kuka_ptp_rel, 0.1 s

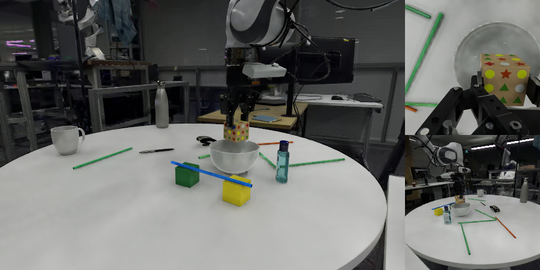R joints 4 10 -9 -128 4 139 7, 546 -46 147, 1 0 -100, 25 97 0, 54. Camera 189 597 303, 58 -77 -25, -80 -60 0

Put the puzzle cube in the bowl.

PTP_REL {A1 0.00, A2 -0.03, A3 0.00, A4 -0.05, A5 0.00, A6 0.03, A7 -0.01}
GRIP(14.3)
